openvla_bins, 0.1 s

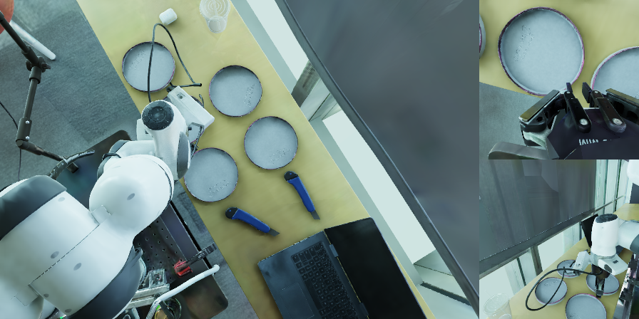R -176 -56 1143, 0 11 99, 75 66 -7, 26. Camera 1185, 0 -14 -99

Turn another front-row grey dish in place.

120 119 129 128 126 119 75
